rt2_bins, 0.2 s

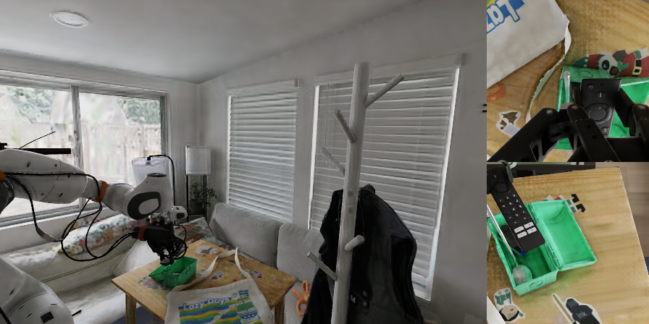R 395 98 125, 13 7 -99, -51 86 -1, 37. Camera -41 -732 622, 70 70 -12, 71 -71 3

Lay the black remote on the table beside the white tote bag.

0 128 128 128 128 128 128 254
